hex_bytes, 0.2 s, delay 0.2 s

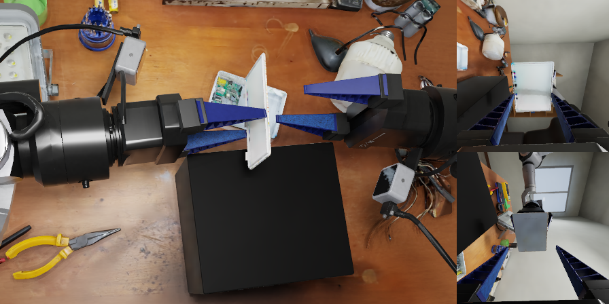R 202 591 200, -100 0 -3, 0 -100 1, 103. L 144 592 178, 98 2 21, 2 -100 0, 82. Camera 847, 20 95 23, 98 -20 0

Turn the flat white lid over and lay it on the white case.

7FF7FF8318008008000008058038038008008004FA
